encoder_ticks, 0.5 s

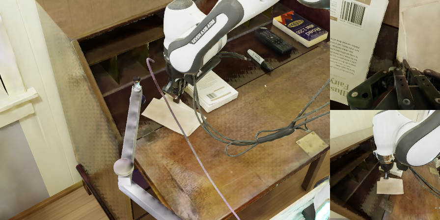R joints 4 25 10 -122 -9 147 2, 553 140 18, 0 1 -100, -32 95 0, 9. Camera -197 674 906, 59 -38 -72, -55 -84 0
2094,2336,2157,659,1951,3726,2071,9

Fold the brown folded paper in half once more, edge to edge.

2109,2298,2157,662,1951,3678,2096,0
